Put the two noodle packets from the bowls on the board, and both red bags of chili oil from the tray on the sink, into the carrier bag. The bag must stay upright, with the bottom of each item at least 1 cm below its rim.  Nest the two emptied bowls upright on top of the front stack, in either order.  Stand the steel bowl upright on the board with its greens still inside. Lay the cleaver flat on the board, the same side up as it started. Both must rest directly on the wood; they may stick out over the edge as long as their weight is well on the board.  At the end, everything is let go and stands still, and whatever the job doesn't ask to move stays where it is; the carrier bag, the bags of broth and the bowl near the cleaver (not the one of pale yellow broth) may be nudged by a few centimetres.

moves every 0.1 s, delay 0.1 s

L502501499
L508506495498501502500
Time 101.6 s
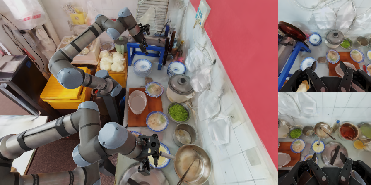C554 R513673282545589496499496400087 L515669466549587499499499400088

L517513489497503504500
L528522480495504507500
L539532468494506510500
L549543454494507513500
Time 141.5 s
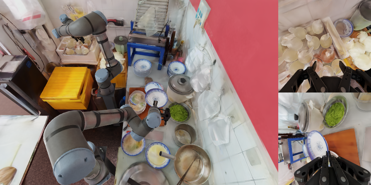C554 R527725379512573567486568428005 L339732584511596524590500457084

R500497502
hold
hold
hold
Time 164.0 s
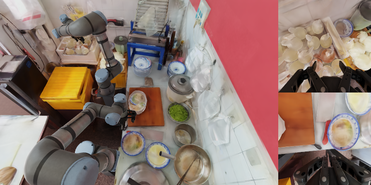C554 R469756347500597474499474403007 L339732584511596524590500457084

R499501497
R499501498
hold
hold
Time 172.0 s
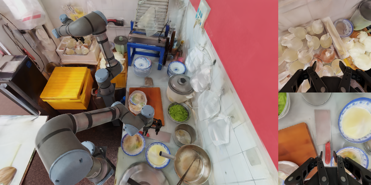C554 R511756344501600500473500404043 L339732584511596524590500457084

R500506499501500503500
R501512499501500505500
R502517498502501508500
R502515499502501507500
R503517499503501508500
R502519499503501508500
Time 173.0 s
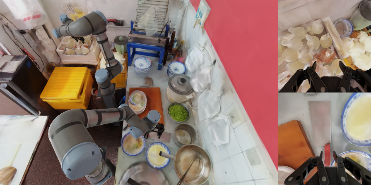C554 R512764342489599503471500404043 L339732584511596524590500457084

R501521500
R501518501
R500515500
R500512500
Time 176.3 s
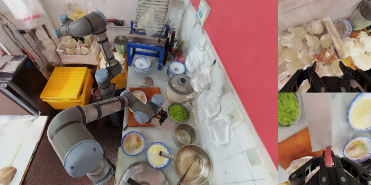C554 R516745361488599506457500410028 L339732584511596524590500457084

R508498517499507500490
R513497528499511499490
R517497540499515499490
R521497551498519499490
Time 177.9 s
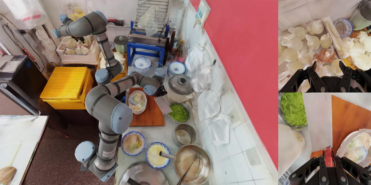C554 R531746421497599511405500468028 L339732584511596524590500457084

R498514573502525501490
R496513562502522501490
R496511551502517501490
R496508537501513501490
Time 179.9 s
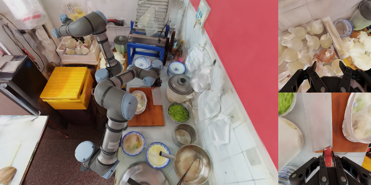C554 R530751447500599513400500499028 L339732584511596524590500457084

R500521499
R500523500
R500523500
R500524500
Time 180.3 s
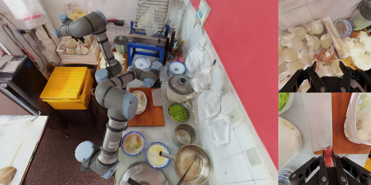C554 R530756447500599514400500499028 L339732584511596524590500457084

R500525499
R500524499
R500521499
R500517499
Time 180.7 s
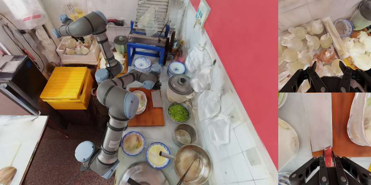C554 R530761447500599514400500499028 L339732584511596524590500457084

R500511499
R500507499
R500505499500500500514
R500503500500500500514
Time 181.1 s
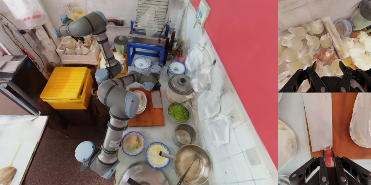C554 R530764447500599514400500499028 L339732584511596524590500457084

R500502500500500500514
R500500500500500500514
R500491499500500500508
R500482499
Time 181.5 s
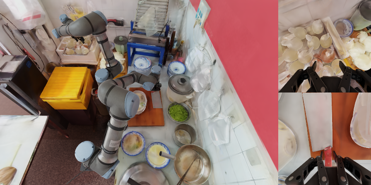C554 R531765447500599514400500499042 L339732584511596524590500457084

R505464486500500500490
R510446473500500500490
R510452475500500500490
R508464480
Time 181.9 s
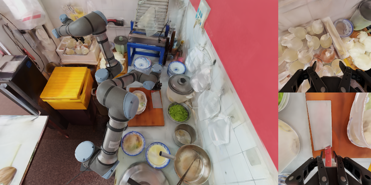C554 R531758444500599513400500499037 L339732584511596524590500457084

R504478487
R502488493
R501493496
R500496498
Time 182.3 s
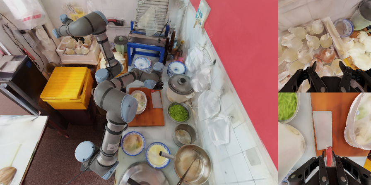C554 R533752440500599513400500499031 L339732584511596524590500457084

hold
hold
hold
R500502501
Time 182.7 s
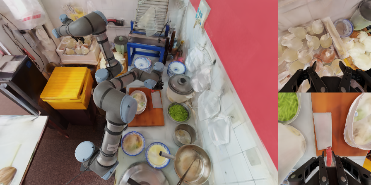C554 R533751440500599513400500499031 L339732584511596524590500457084

R500501501
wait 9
R502500498501499500500
R509502490502497498500
R518504479504493496500
R530506463506489492500
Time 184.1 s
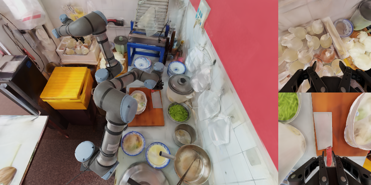C554 R534751439500599514400500498031 L339732584511596524590500457084

R539505448507484488500
R547506432508480485500
R550506417508477481500
R551505405508476478500
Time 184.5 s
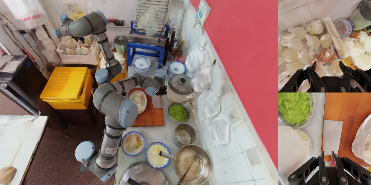C554 R544754426508598521402511484031 L339732584511596524590500457084

R548503396506475476500
R542501390504475474500
R535499387502475473500
R527497389500477473500
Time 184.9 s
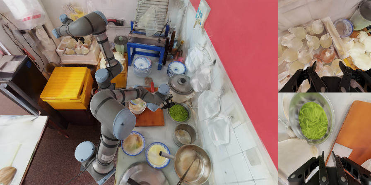C554 R554755405520594528410529468031 L339732584511596524590500457084

R519495396498479474500
R512494407497482476500
R506494422497486480500
R503495442497490485500
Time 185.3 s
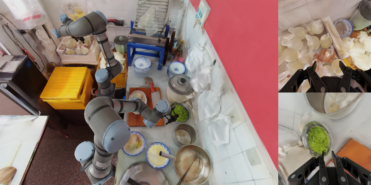C554 R560754380534588532425546452031 L339732584511596524590500457084

R501496462498493490500
R500497477499496494500
R500498488499498497500
R499499494
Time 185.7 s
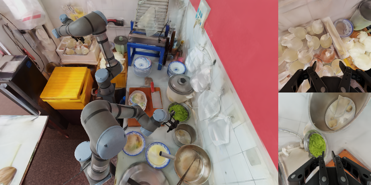C554 R560753369540585533434552446031 L339732584511596524590500457084

R499499497
R500499498
R500499498
hold
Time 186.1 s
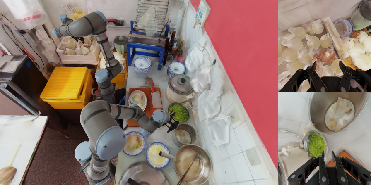C554 R560753368541585533435553446031 L339732584511596524590500457084

hold
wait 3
R502505503
R504510506
R506515509
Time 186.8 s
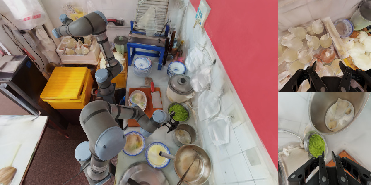C554 R560753367541585533435553446031 L339732584511596524590500457084

R508518511
R509520511
R510521511
R510521510
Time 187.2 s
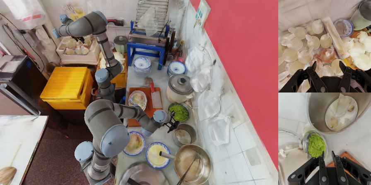C554 R562757369541585533434553446031 L339732584511596524590500457084

R510521510
R508518508
R507515507
R504510505
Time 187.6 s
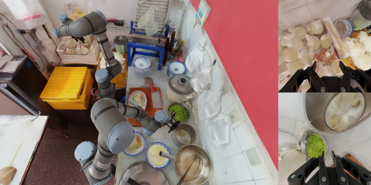C554 R564761371541585533434553446031 L339732584511596524590500457084

R503507504
R502504503500500500468
R501502502500500500468
R500502501500500500468
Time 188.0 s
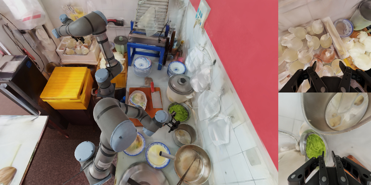C554 R565763372541585533434553446031 L339732584511596524590500457084

R500501501
R500501501500500500484
R500501501500500500494
R500501501500500500494
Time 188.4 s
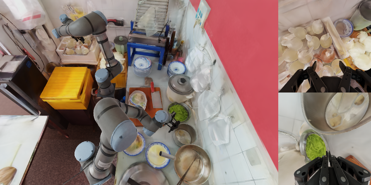C554 R565763372541585533434553446005 L339732584511596524590500457084

R500501500500500500494
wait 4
R497493500
R495486500
R481474498
R467462497
R455454495
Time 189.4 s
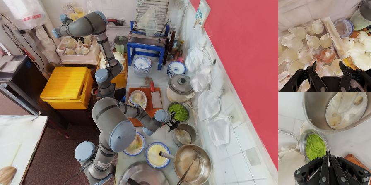C554 R563761373541585533434553446005 L339732584511596524590500457084

R447450494
R458461495
R470473496
R483484497
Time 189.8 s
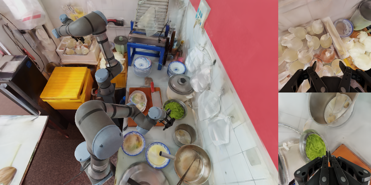C554 R553750372541585533434553446005 L339732584511596524590500457084

R491491498
R496495499
R498497499
R499498500
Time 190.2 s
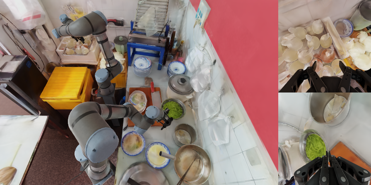C554 R550748371541585533434553446005 L339732584511596524590500457084

hold
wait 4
R492500497500498500494
R469499490500495500494
R439499479500490500494
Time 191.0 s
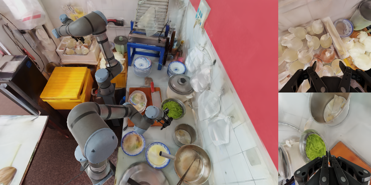C554 R549747371541585533435553446005 L339732584511596524590500457084

R414500470500486500494
R403503464500484500494
R414505466501486500494
R438505475501489500494
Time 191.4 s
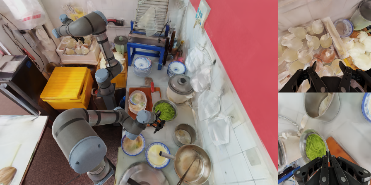C554 R531747365537585537440553439005 L339732584511596524590500457084

R462504484501493500494
R480502491500496500494
R490501496
R495500498
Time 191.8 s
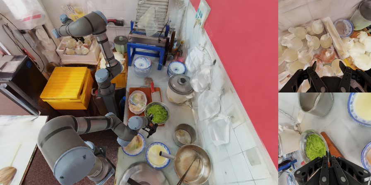C554 R519748360535585540445553436005 L339732584511596524590500457084

R498500499
hold
hold
hold
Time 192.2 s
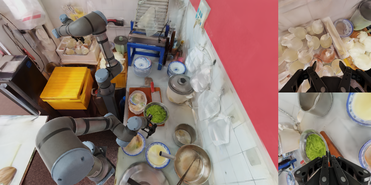C554 R518748360534585540445553435005 L339732584511596524590500457084

R502500501
R502500501
R502500501
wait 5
R500505500
R499511500
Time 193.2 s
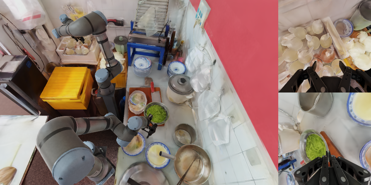C554 R519748360534585540445553435005 L339732584511596524590500457084

R499513500
R499518499
R499521499
R499519499
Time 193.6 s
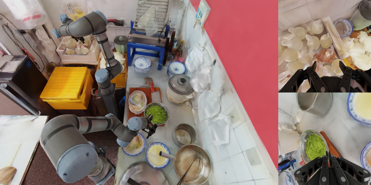C554 R519751360535585540445553435005 L339732584511596524590500457084

R499516499
R499513499
R499509500
R499507500
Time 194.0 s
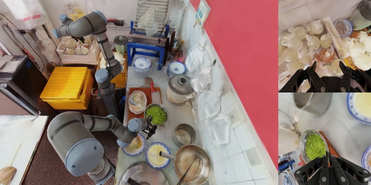C554 R519755360535585540445553435005 L339732584511596524590500457084

R499504500500500500514
R498502499500500500510
R498500499500500500520
R497499498500500500520
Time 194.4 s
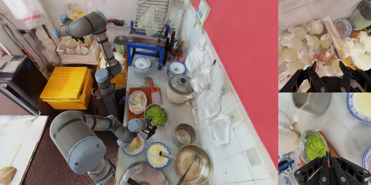C554 R519756360535585540445553435011 L339732584511596524590500457084

R496494496500500501511
R494490494500500501512
R491483490
R488477487
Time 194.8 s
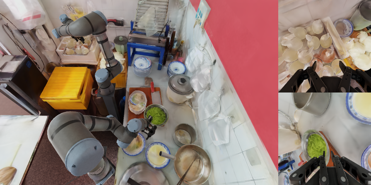C554 R519754359535585540445553436026 L339732584511596524590500457084

R485462476
R483450466
R483442453495497501508
R484438444490494501508
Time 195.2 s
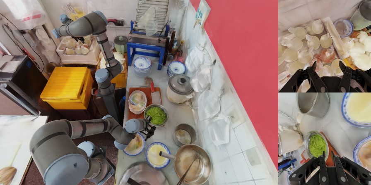C554 R516746354535585540445553436027 L339732584511596524590500457084

R486437437486491502517
R489452449488492502517
R489453446486491502509
R489453443485491502517
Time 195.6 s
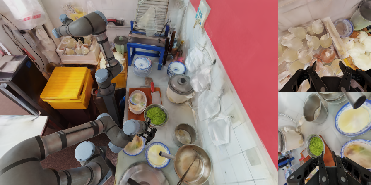C554 R513732341532588534448546428040 L339732584511596524590500457084

R489448437483489503509
R489444432481489503517
R489442429480488503517
R491455445485491503518
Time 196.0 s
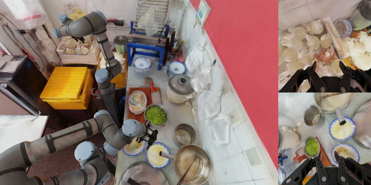C554 R511720327528593524454535419052 L339732584511596524590500457084

R491455444485490503517
R490453443484490503509
R490449437483489503516
R490444432481488503509
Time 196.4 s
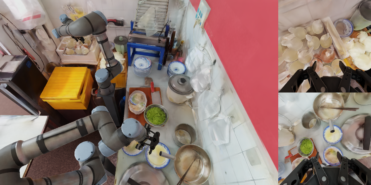C554 R509708313524596514460523411070 L339732584511596524590500457084

R489442429480488503517
R491455445485491502517
R491455444485491503510
R493468460489493502509
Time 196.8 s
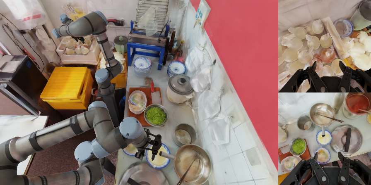C554 R507695297522598501468508405082 L339732584511596524590500457084

R495478472493495502500
R496488484496497501500
R498494492
R498498496
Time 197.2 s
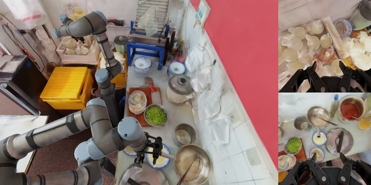C554 R506689290521598495473501404087 L339732584511596524590500457084

R499499498
hold
hold
hold
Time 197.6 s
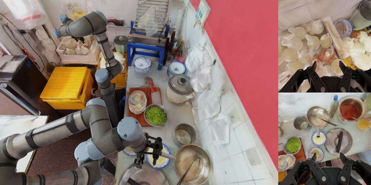C554 R506688289521598495473500404087 L339732584511596524590500457084

hold
L502505503
L504510505
L507514508
L509518509
L509518509
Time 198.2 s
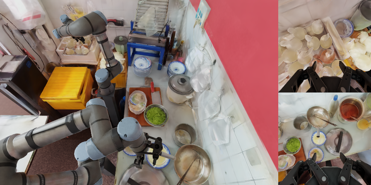C554 R506688289520598495473500404087 L340733585511596524590500457084

L507520506
L505522504
L503523502
L501521501
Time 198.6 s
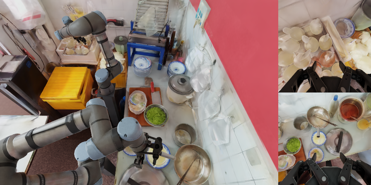C554 R506688289521598495473500404087 L342738587511596524590500457084

L501522500
L500523500
L501524500
L501521500
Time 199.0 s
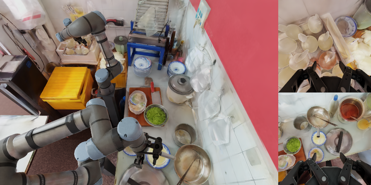C554 R506688289520598495473500404087 L342743587511596524590500457084

L501518500
L500515500
L500510500
L500507500
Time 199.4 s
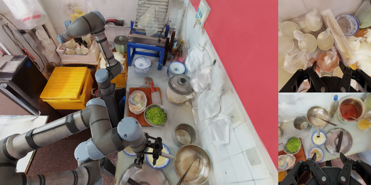C554 R506688289520598495473500404087 L342747587511596524590500457084

L500504500500500500460
L501503500500500500460
L501502500500500500460
hold
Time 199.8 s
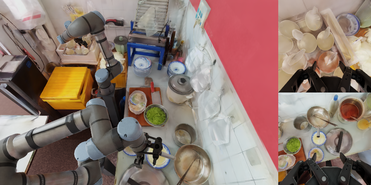C554 R506688289520598495473500404087 L342748587511596524590500457078

L500501500500500500460
L500500500500500500460
L500500499500500500460
L500500499500500500460
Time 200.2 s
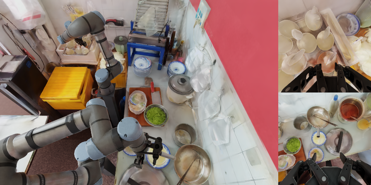C554 R506688289520598495473500404087 L342748587511596524590500457043

L500500499500500500460
L500500499500500500460
L500500500500500500460
hold
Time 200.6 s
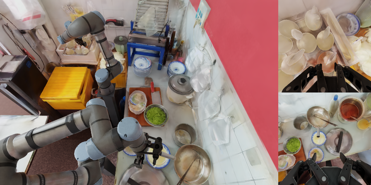C554 R506688289520598495473500404087 L342749587511596524590500457041

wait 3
L500490500
L500481500
L506460495
L511440492500499500490
L525433482499498501490
L538431473499497501490
